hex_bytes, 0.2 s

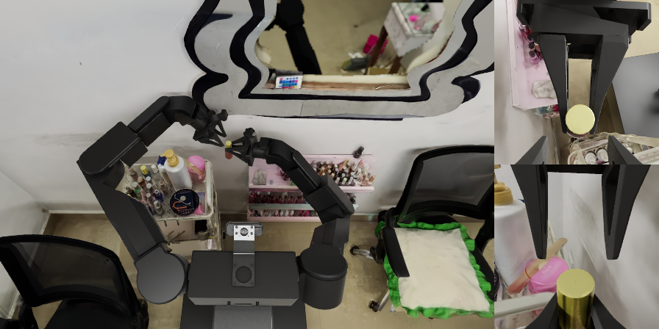R -54 873 618, -96 17 21, 22 -1 98, 19. L -78 834 624, 64 76 -12, -18 -1 -98, 39. Camera 1218, 1 85 53, 100 -1 0

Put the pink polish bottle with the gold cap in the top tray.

8177F981C86180580DF3C82E8098738017F280C998
